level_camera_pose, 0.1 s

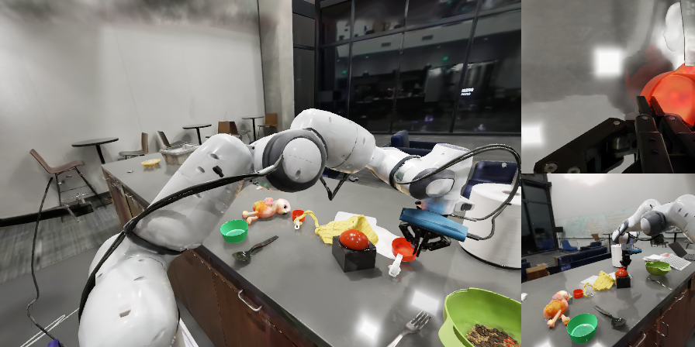R 458 488 540, -5 100 8, -71 -9 70, 5. Camera 543, -3 33 94, 100 8 0
R614622385495600508429491570005

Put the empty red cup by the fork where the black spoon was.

R613609384493600506429491570000
